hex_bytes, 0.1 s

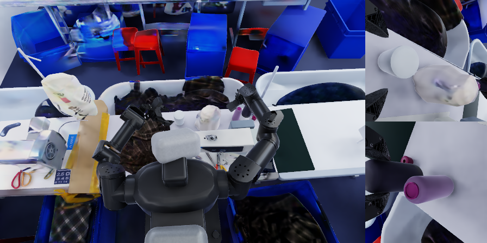R 429 1193 811, 36 91 20, -49 0 87, 56. L -92 1201 751, 73 64 26, 34 0 -94, 91. Camera 1308, -2 86 51, 100 2 0

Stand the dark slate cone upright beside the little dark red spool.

80E80281D80080080084A80080080080080080005B
